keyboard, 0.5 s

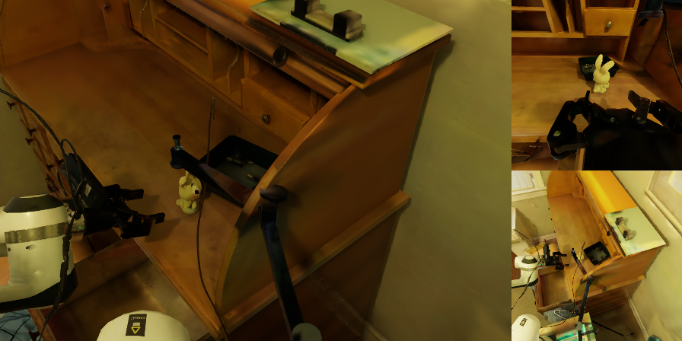R -223 758 716, 73 38 57, 62 -2 -78, 83. Camera 1026, 0 68 74, 100 1 0

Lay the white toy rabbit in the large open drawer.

> a1 s1
